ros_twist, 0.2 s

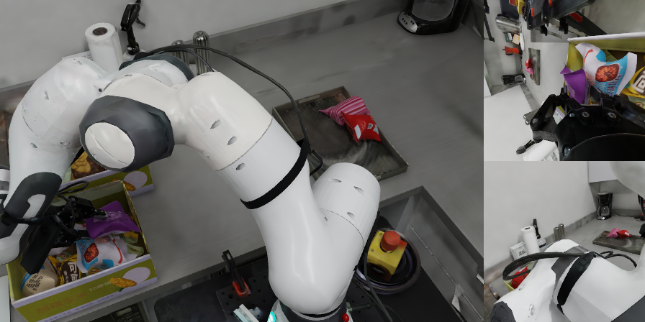R 394 340 158, 5 -75 -66, -13 65 -75, 58. Camera -301 267 1103, 59 -25 -76, -40 -92 -1

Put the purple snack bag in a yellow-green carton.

twist: {linear: {x: -0.002, y: 0.002, z: 0.008}, angular: {x: 0.01, y: -0.01, z: -0.01}}
gripper: {position: 0.069}
